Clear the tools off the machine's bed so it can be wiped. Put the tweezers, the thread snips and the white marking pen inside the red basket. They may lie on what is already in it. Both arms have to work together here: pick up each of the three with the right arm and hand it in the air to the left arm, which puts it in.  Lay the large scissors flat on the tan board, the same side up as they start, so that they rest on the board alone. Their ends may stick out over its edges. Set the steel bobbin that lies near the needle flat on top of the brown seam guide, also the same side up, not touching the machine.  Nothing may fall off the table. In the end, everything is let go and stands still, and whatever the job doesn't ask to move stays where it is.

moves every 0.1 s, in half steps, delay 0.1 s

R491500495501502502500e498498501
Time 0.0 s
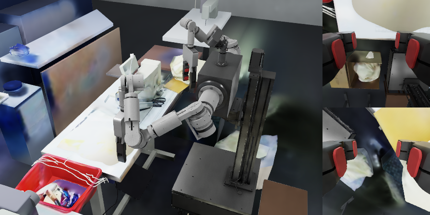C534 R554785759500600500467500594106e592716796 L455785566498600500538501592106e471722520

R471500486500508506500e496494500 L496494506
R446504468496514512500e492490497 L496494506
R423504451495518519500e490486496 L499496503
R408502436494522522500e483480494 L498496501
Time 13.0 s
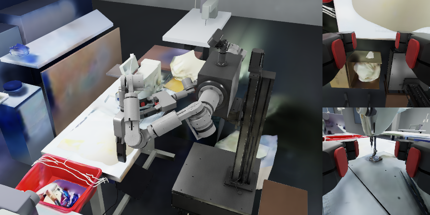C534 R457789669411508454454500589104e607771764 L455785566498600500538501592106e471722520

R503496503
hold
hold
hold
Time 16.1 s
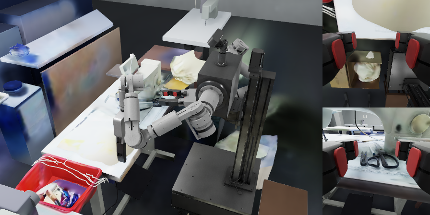C534 R504790714403513522522500598106e677757702 L455785566498600500538501592106e471722520

hold
hold
R490500496
R478502489497502499500
R475506486495502498500
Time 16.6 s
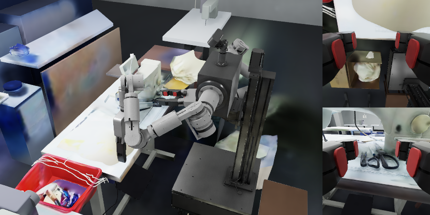C534 R503790714403513522523501597106e676757701 L455785566498600500538501592106e471722520

R481504490e484512493
R482502492496500500500e484514498
R477504490
R475504486496500500500
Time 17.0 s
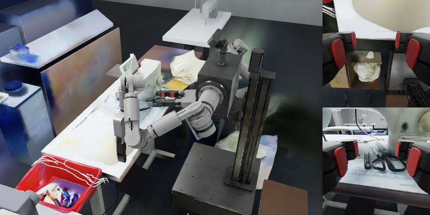C534 R499791712404514523523503597106e672759698 L455785566498600500538501592106e471722520

R476504488495502498500
R484502491
R481502497
R475502501e480516499
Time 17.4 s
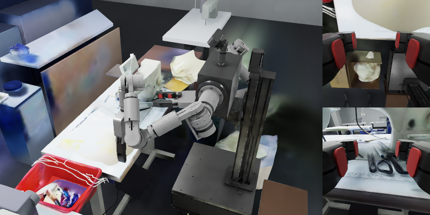C534 R494792710404516523524506597106e668760693 L455785566498600500538501592106e471722520

R472500500498500501500e478516498
R472500500
R483502500
R486508501
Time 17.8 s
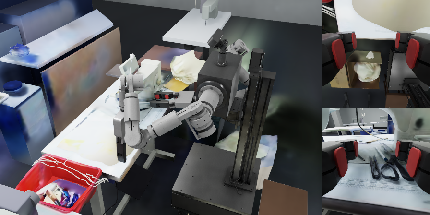C534 R488792709404516522524507597106e663764692 L455785566498600500538501592106e471722520

R480514504
R486510503
R494510502
R496516501
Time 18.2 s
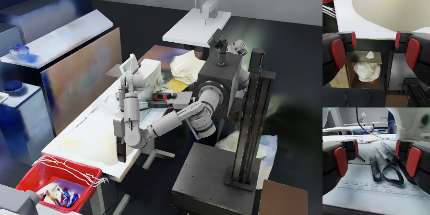C534 R485794709404515522524507597106e660766692 L455785566498600500538501592106e471722520

R498512501
hold
R513500499
R525500497
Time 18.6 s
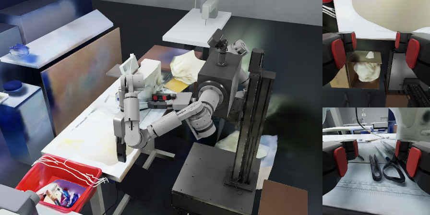C534 R485795710404515522524507597106e660767693 L455785566498600500538501592106e471722520

R527502498
R523502499
R525500497
R527500498e521496526
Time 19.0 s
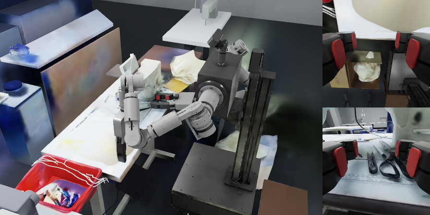C534 R490795710404515523524506597106e664765696 L455785566498600500538501592106e471722520

R529500497e522496528
R529502497
R521502498
R521500498
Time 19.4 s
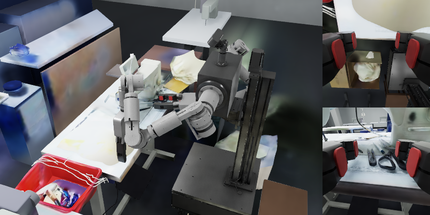C534 R495795709404515523524506597106e668764700 L455785566498600500538501592106e471722520

R527500498
R529500497
R527502498
R521500498
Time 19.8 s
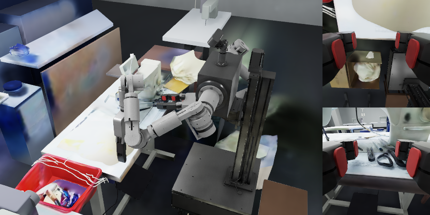C534 R501796709404515523524506597106e672761703 L455785566498600500538501592106e471722520

R521500498e512496525
R526502496e514496531
R530500499
R523500497
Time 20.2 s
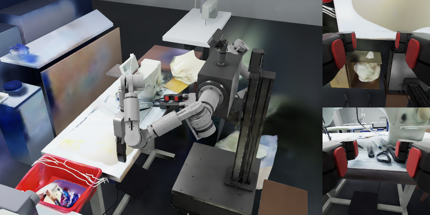C534 R506795709404515523524506597106e675760707 L455785566498600500538501592106e471722520

R509484507
R500466517500498500500
R501480523503496501500e508502538
R500496526e501512551
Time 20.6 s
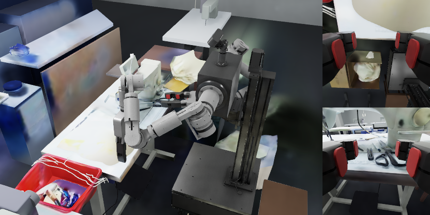C534 R509791710404515522523507597106e678757710 L455785566498600500538501592106e471722520

R500502526503496501500
R499500524
R500502522503498501500
R499502520
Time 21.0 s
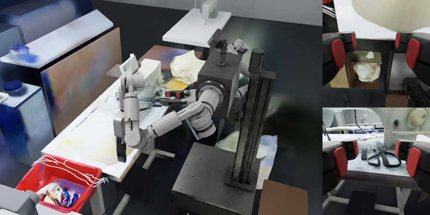C534 R509792715403514519520505598106e679759719 L455785566498600500538501592106e471722520

R498500518503498501500
R498498516e495506543
R500500515501498502500e494506543
R500500517
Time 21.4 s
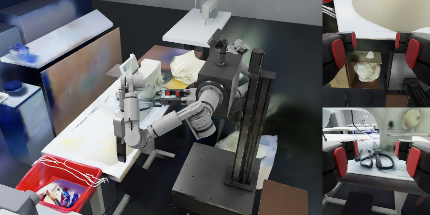C534 R508792720403513519520504598106e678760725 L455785566498600500538501592106e471722520

R499500509502498499500
R499484520505494502500
R499468530509488505500e480494622
R499480520506492504500e478496597
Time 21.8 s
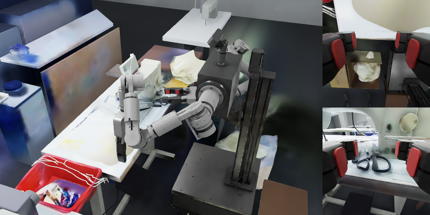C534 R508790723402511516516502599106e678760733 L455785566498600500538501592106e471722520

R498496512
hold
hold
hold
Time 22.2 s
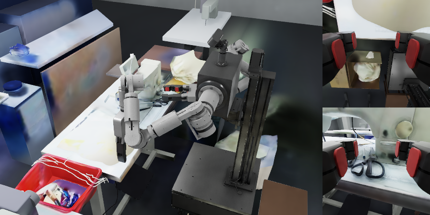C534 R508787726401509514514500599106e675760744 L455785566498600500538501592106e471722520

R494504490499502498500
R487506479497504497500
R485506478
R486504482497502499500e489516477
R486504482497504499500
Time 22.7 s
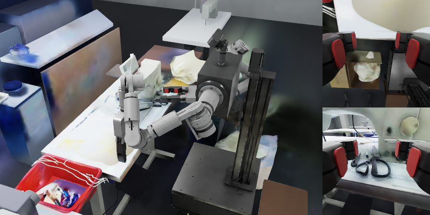C534 R506789722402511516516502599106e675762735 L455785566498600500538501592106e471722520

R486506480497504497500
R485506478
R485506478497504497500e484514465
R489504483
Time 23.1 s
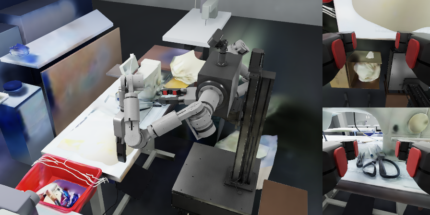C534 R503790717402513518518503598106e672765728 L455785566498600500538501592106e471722520

R487502484497504499500
R486506480497504499500
R485506478496504500500
R485506478497502499500
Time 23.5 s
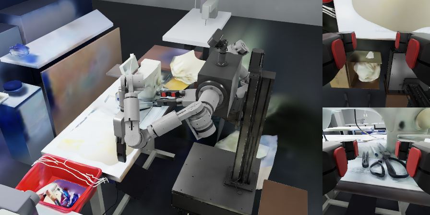C534 R500791713403515520521505598106e670767721 L455785566498600500538501592106e471722520

R490504485
R489508487497502499500
R488516485497504497500
R489512489
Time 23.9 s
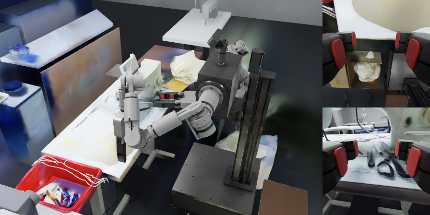C534 R497793710404516522523507597106e667768715 L455785566498600500538501592106e471722520

R494514496e484512513
R496518500e484514524
R498510501
hold
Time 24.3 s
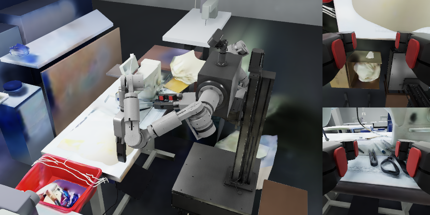C534 R495795709404516522524506597106e664770715 L455785566498600500538501592106e471722520

R511502500
R523502499
R525502497
R525502497
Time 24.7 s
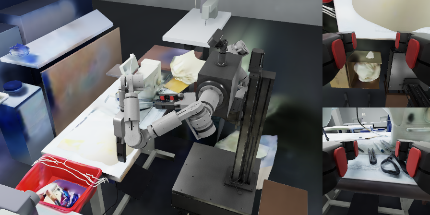C534 R498795709404516522524506597106e665770717 L455785566498600500538501592106e471722520

R527502498
R529502497
R523500497
R523500497
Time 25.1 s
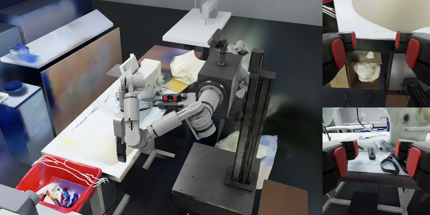C534 R504795708404516523524506597106e669768720 L455785566498600500538501592106e471722520

R525502499e508496525
R523502499e503498525
R512486502
R501470504
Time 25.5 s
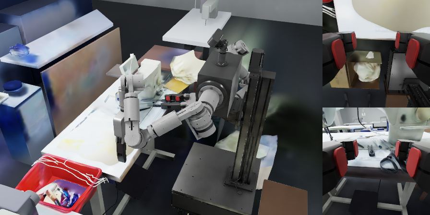C534 R508795708404516522524507597106e670766724 L455785566498600500538501592106e471722520

R503482514501496502500
R505494524503494501500
R505500528503494501500
R505498528503494501500e492496568
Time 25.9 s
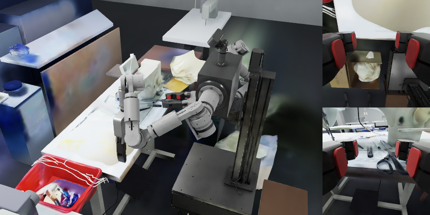C534 R510793710403516519520507598106e672764730 L455785566498600500538501592106e471722520

R504500526503494501500e491496568
R504500520
R503498518503496501500
R504498520503494503500
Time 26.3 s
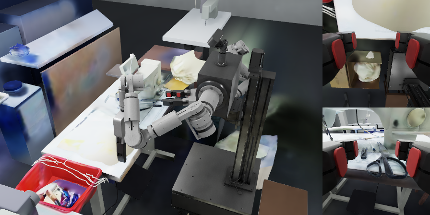C534 R511792715402515516517505598106e671763741 L455785566498600500538501592106e471722520

R503500518503494501500
R502500516
R502500516503496501500e482492548
R501498514e478492552
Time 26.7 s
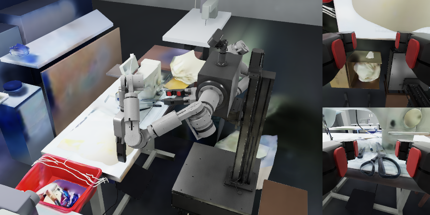C534 R511792719402514513514504599106e670761750 L455785566498600500538501592106e471722520

R501496513501496502500
R503500512
R502500510
R502500510503498501500
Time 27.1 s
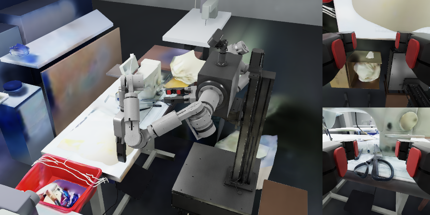C534 R511791722401512511511503599106e667759758 L455785566498600500538501592106e471722520

R502500510e486492529
R501498508e483492528
R499484509503494503500
R500474506506488504500
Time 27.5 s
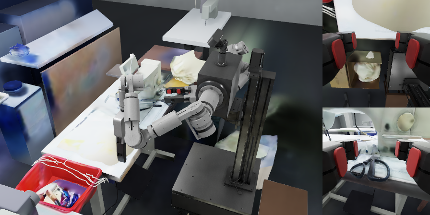C534 R512791724401511509510502599106e665757763 L455785566498600500538501592106e471722520

R501482502503492501500
R500496500
hold
hold
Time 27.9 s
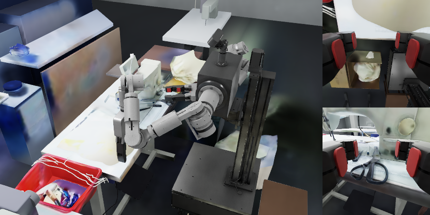C534 R512788724401511505505501600106e663754769 L455785566498600500538501592106e471722520

hold
R494502490500504500500
R490506480497506499500
R488506475497508497500
R488506475497510497500
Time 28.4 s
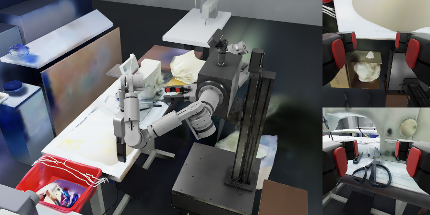C534 R510788722401510508508501600106e664758764 L455785566498600500538501592106e471722520

R491502484496506500500e489528468
R491504484497506499500e485524474
R489508478497508499500
R486504475496508500500
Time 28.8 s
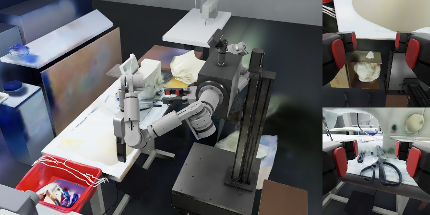C534 R508790718402512513514503599106e663764754 L455785566498600500538501592106e471722520

R487506477497508497500
R489506477497508497500
R489510477497508497500
R487512479497508499500
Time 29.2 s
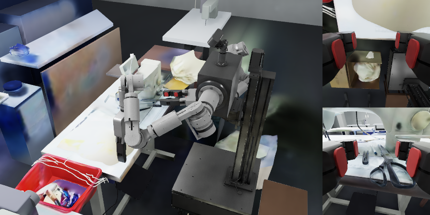C534 R505791713403514519520505598106e662770741 L455785566498600500538501592106e471722520

R486514480497508499500e478520451
R490510485497506499500e480516465
R493512492
R496518500
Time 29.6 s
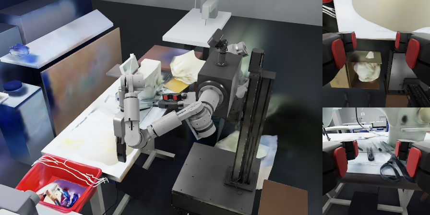C534 R503794709404516523525507597106e660773732 L455785566498600500538501592106e471722520

R498512501
R500504500
R512502497
R523502497
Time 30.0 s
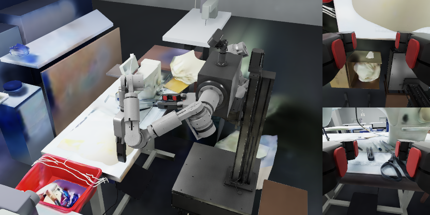C534 R503795709404515524525506597106e659773732 L455785566498600500538501592106e471722520

R519502499
R519500499
R525500497
R516502498
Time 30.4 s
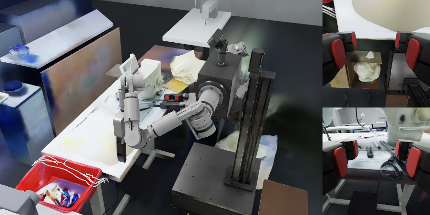C534 R507795709404515524525506597106e661772733 L455785566498600500538501592106e471722520

R506484509
R500466517501498502500
R501478523e495496541
R500496526503498501500e489496548
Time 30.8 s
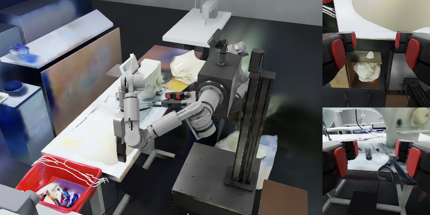C534 R509792710404515523524506597106e663771735 L455785566498600500538501592106e471722520

R498500529503496501500
R500500526503496501500
R500502522
R499500520503498501500
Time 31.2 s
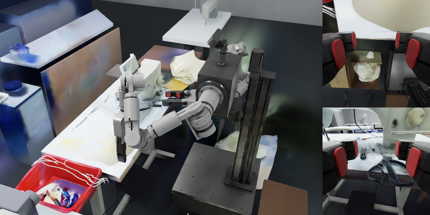C534 R509793715403514520521505598106e661769746 L455785566498600500538501592106e471722520

R499500520
R500500517503498501500
R499500513e485494532
R499500513e482496531
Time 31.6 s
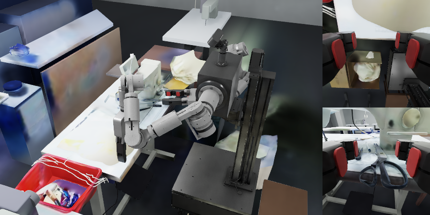C534 R509793719403513519520504598106e661767750 L455785566498600500538501592106e471722520

R499498513
R499484520506494504500
R499468530509488507500
R499480520506492504500
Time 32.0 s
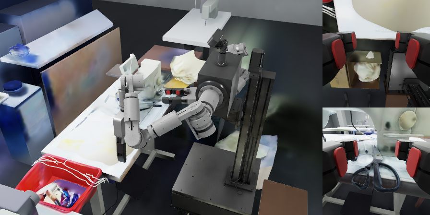C534 R509791723402511517517502599106e658765758 L455785566498600500538501592106e471722520

R500494506
hold
hold
hold
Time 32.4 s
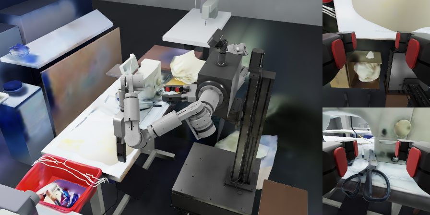C534 R508788726402509515515499599106e657762764 L455785566498600500538501592106e471722520

R493510498499500496470
R485520500499500492470
R483524500498502490500
R485524500496502491507
R491514499498500494500e482504509
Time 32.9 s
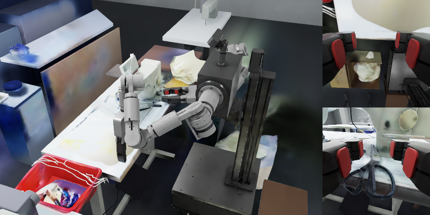C534 R506793725402515515515500599077e656764762 L455785566498600500538501592106e471722520

R492514501499500496500e479504513
R487520505500500496507
R487526501500500494500
R493514498
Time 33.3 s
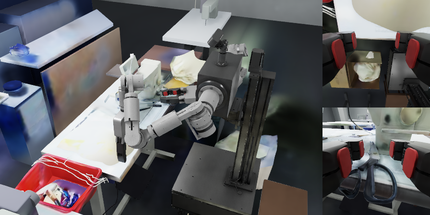C534 R504796725403519515516501599071e653765763 L455785566498600500538501592106e471722520

R496514500499500498506
R496520501
R498512501500500500460e486502508
R500504500500500500460e488500507
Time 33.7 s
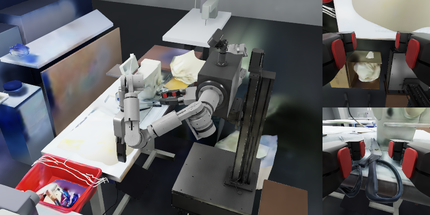C534 R503799725403520515515501599051e652766763 L455785566498600500538501592106e471722520

R499500503500500500470
R500500500500500500476
R500500500500500500493
hold
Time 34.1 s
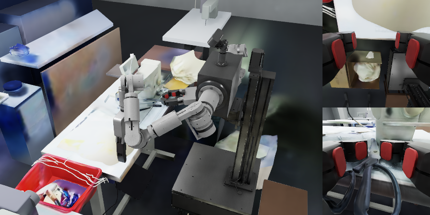C534 R502799726403520515516501599003e651766763 L455785566498600500538501592106e471722520

hold
hold
R509484496501500504497
R519470494503500507497
R523478493
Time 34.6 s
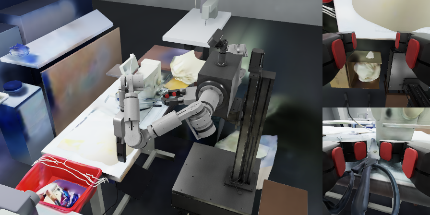C534 R504798725403518515516500599003e651766763 L455785566498600500538501592106e471722520

R524494490
R526498490
R526498490
R526500490e498496507
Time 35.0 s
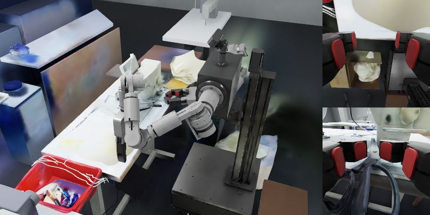C534 R509796723403516516516500599003e654764763 L455785566498600500538501592106e471722520

R526500490e497496508
R526498490
R517498493
R517498493
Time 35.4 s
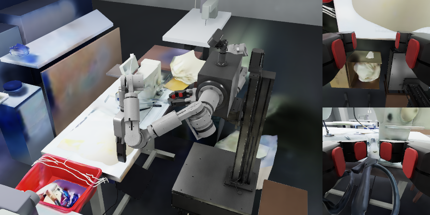C534 R515797721403517515515500599003e655763763 L455785566498600500538501592106e471722520

R523496493
R524496490
R522498491e499500503
R520498492e495500504
